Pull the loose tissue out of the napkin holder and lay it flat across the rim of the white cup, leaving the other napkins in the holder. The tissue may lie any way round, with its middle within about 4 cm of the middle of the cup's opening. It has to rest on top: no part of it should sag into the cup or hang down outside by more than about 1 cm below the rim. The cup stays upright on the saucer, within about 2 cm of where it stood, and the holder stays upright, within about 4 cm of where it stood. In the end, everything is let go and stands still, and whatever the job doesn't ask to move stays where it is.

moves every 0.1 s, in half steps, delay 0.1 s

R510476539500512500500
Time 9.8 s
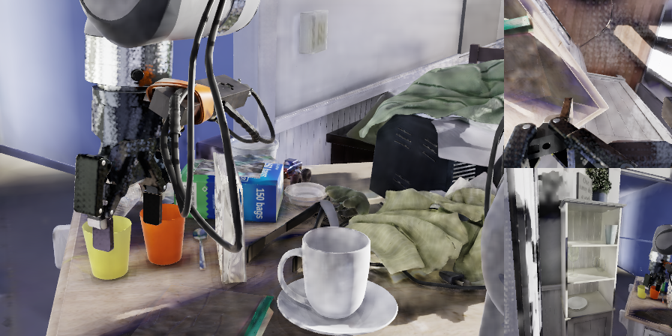C518 R465580422496600494458493410087e564469370

R521450575501526498500
R526438599501534498500
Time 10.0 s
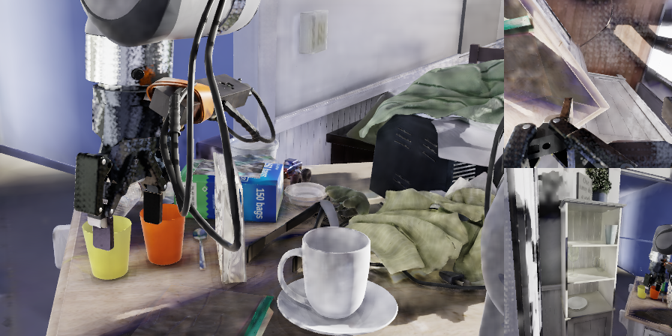C518 R465579424495600494456493411087e564469370

R533434603501534496500
R533438596500532493500
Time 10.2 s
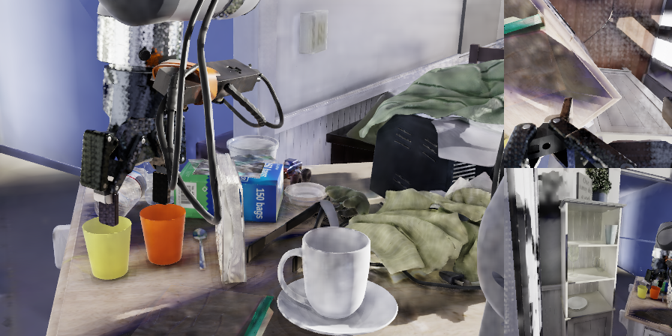C518 R467575431494600495449492415087e564469370

R525458566501524491500
R522464567501524491500
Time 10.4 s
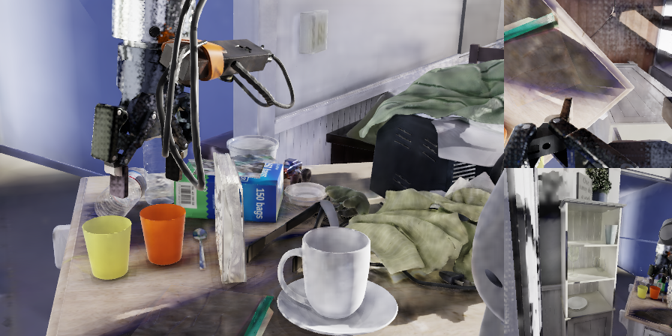C518 R469571438493600495442492419087e564469370

R523466572501526491500
R526462584500530490500
